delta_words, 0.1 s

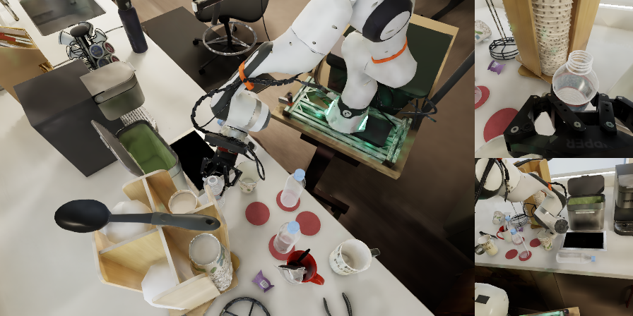R -81 806 363, -34 49 -80, -92 2 40, 60. Camera 923, 0 85 52, 100 0 0

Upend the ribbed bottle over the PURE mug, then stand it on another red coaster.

R left 1 down 2 tipleft 1 close 40
